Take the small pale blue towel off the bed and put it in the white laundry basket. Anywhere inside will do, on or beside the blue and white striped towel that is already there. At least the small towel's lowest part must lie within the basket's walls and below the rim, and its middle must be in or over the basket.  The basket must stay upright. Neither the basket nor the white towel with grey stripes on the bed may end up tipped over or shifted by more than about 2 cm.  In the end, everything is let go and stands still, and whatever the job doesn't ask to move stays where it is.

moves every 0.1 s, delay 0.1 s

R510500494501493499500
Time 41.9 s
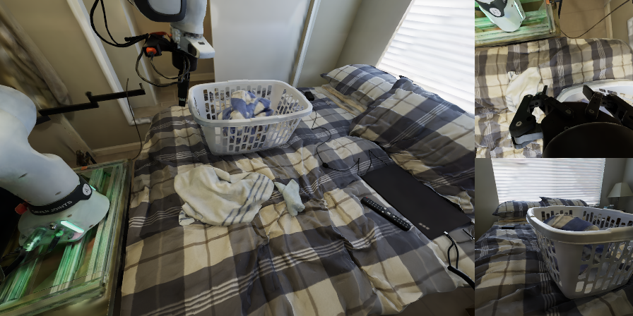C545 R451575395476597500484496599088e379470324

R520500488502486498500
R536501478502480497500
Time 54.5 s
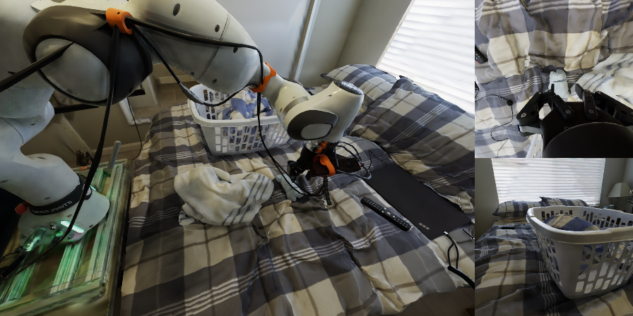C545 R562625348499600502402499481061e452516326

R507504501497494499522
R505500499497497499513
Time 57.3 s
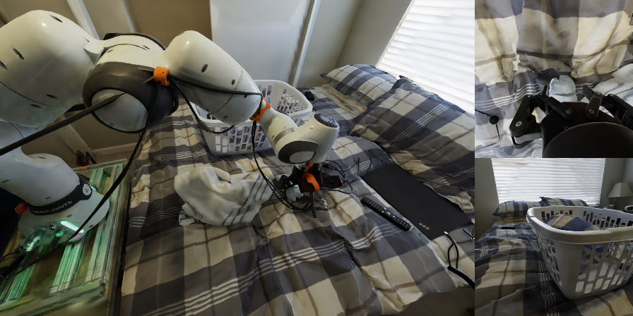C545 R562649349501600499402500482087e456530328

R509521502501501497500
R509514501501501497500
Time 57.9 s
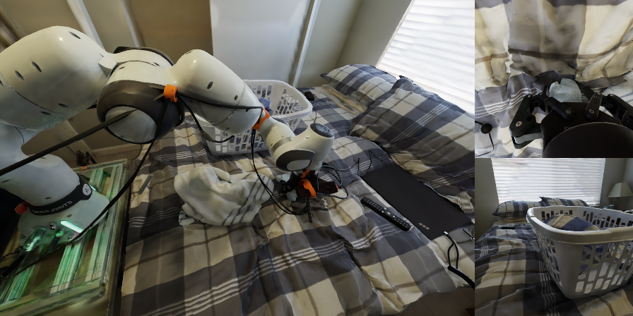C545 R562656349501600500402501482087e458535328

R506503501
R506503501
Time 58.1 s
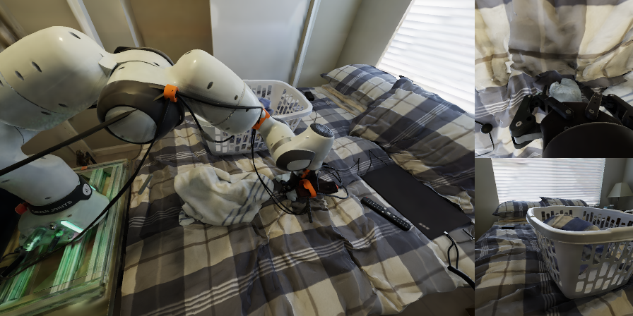C545 R563656349501600500402501482087e458535328

R505503501
R503503500
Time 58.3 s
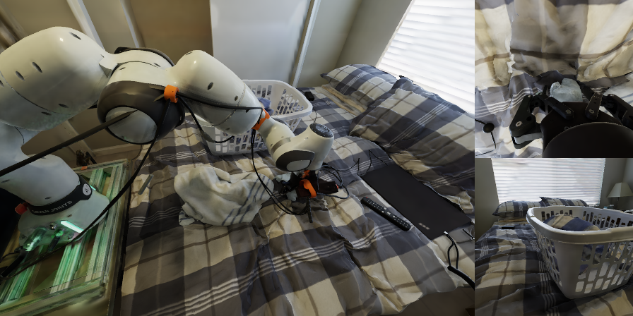C545 R563656349502600500402502482087e458535328

R502501500
hold
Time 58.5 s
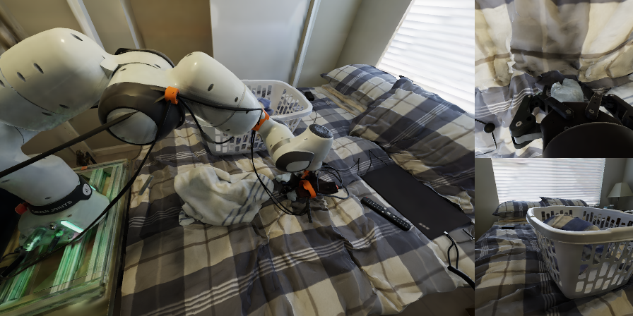C545 R564657349503600500402503483087e458536328

hold
hold
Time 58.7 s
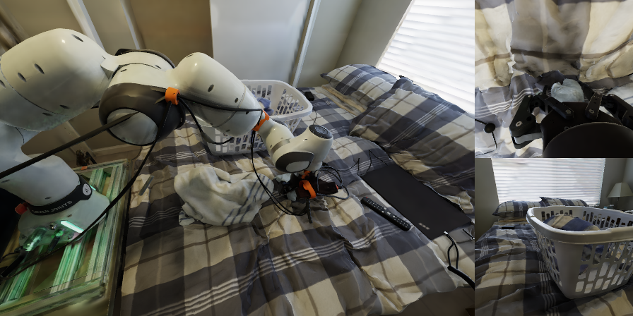C545 R564657349503600500402503483087e458536328

hold
hold
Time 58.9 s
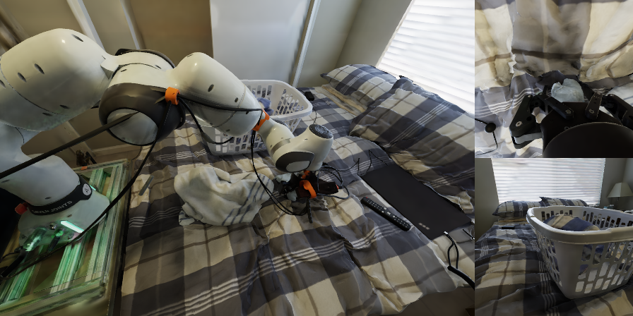C545 R564657349503600500402504483087e458536328

hold
hold
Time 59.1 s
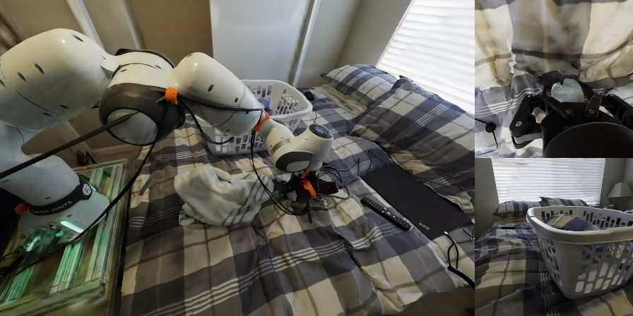C545 R564657349504600500402504483087e458536328

hold
hold
hold
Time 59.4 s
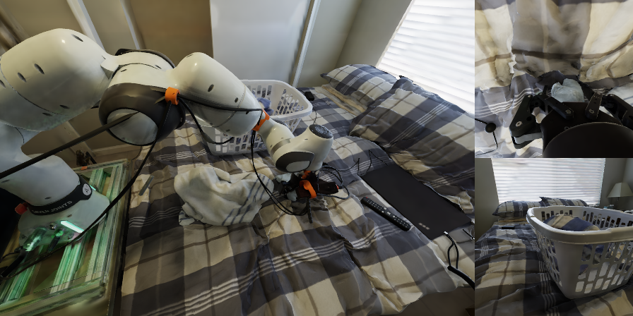C545 R564657349504600500402504483087e458536328

hold
hold
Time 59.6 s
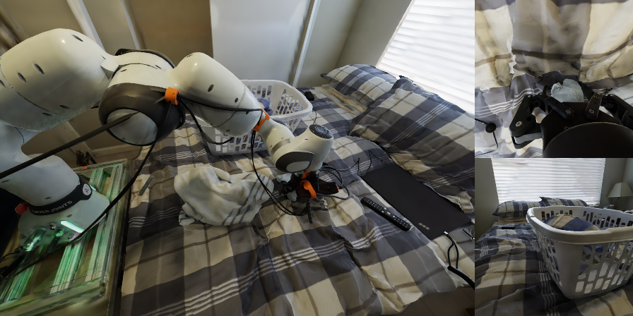C545 R564656349504600500402504483087e458536328

hold
hold
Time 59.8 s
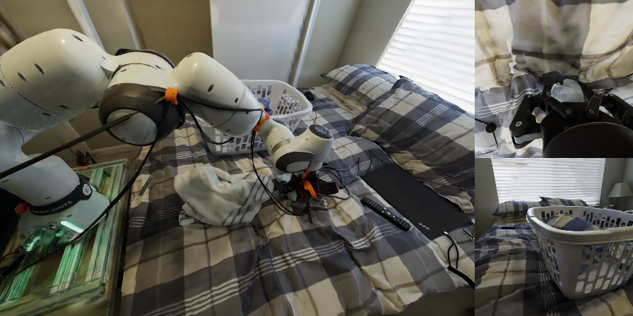C545 R564656349504600500402504483087e458536328

hold
hold
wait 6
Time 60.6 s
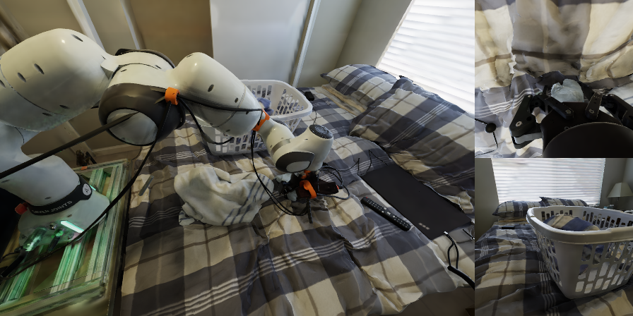C545 R564656349504600500402504483087e458536328

hold
hold
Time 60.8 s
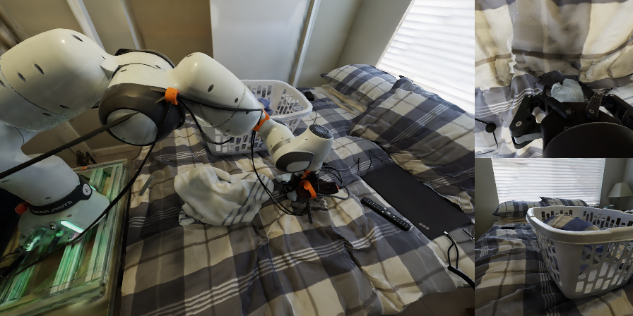C545 R564656349504600500402504483087e458536328

hold
hold
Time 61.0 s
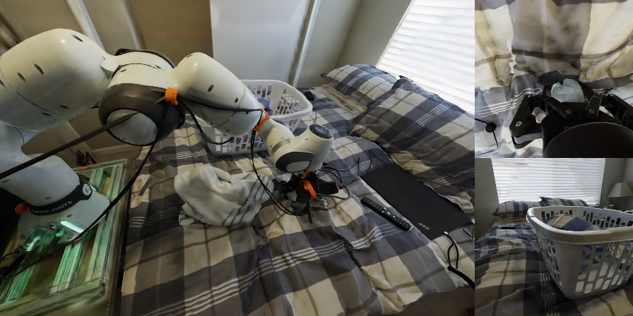C545 R564656349503600501402504483087e458536328

hold
hold
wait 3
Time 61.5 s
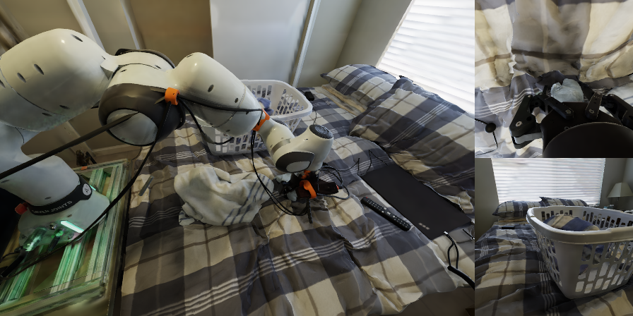C545 R564657349503600501402503483087e458536328

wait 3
R499500501
R499500502
R499500502500499500460
R499500501500500500460
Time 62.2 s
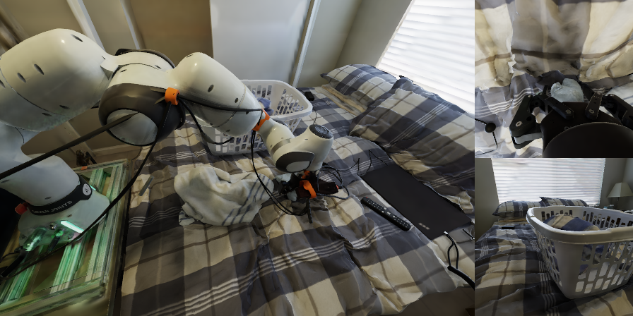C545 R564657349503600501402503483084e458536328

R499500501500500500460
R499500500500500500460
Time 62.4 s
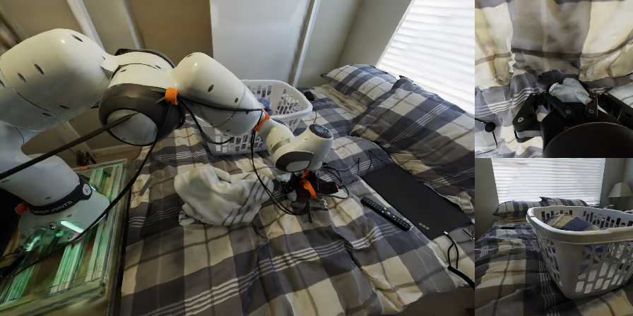C545 R564656349503600501402503483065e458536328

R499500500500500500460
R499501500499500500460
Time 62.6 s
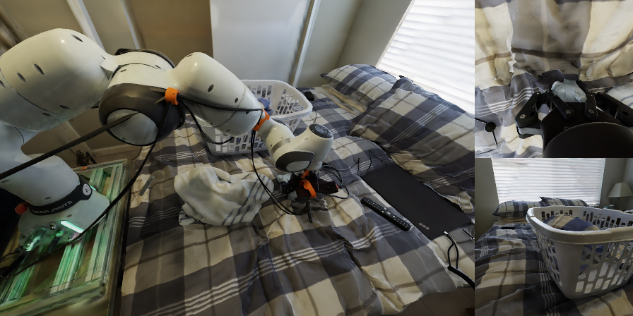C545 R564656350503600501402503483063e458536328

R499501500499500500460
R499501500499500500460
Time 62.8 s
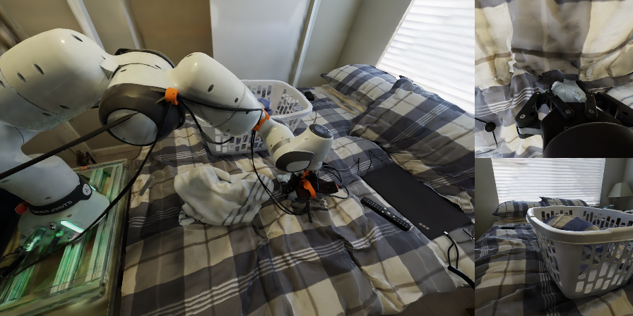C545 R564656350503600501402503483063e458536328

hold
hold
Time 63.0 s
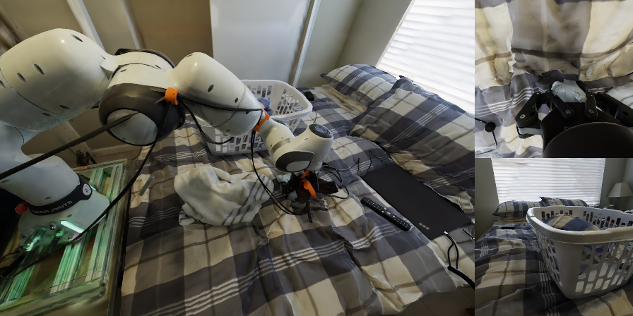C545 R564656350503600500402503482063e458536328

hold
hold
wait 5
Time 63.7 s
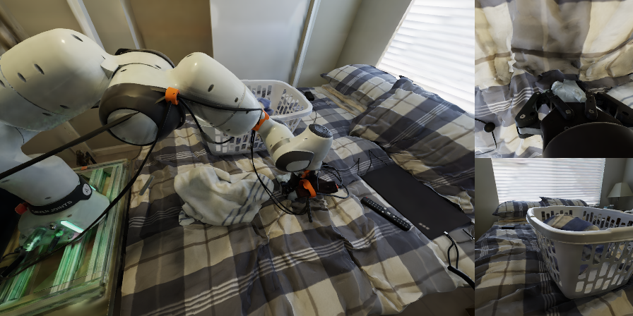C545 R564657350503600500402503482063e458536328

hold
hold
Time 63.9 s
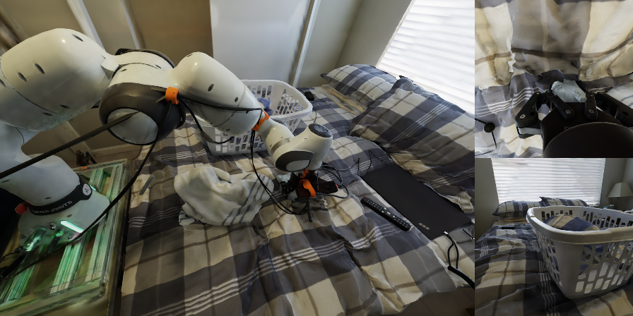C545 R564657350503600500402503483063e458536328

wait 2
R500491500
R500482500501500501490
R499465500
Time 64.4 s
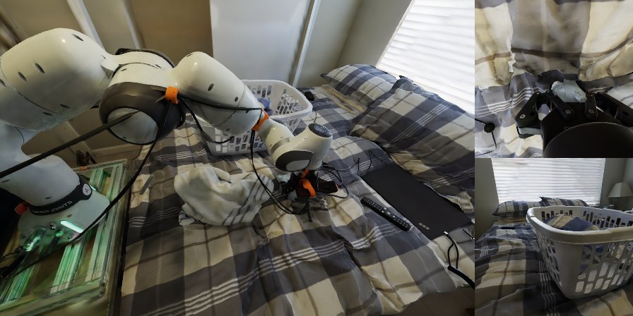C545 R564656350503600500402503483062e458535328

R500448501
R498429502501499502490
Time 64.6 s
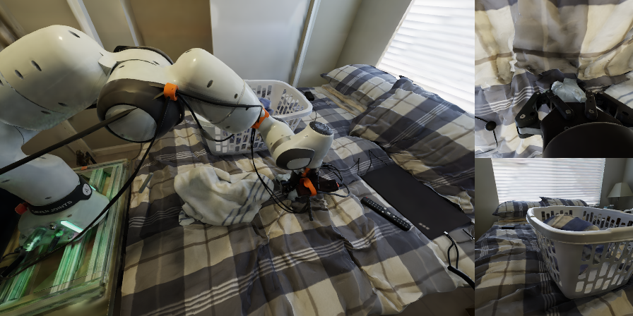C545 R564653350503600499402503483062e457533328

R496415504
R494412506
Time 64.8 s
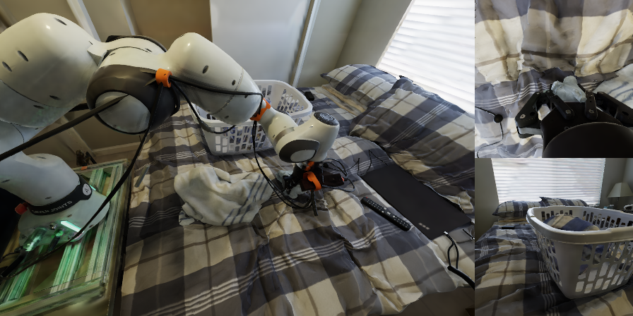C545 R564642350502600498402502482062e455527328

R491414509502500502490
R490429509502500502490
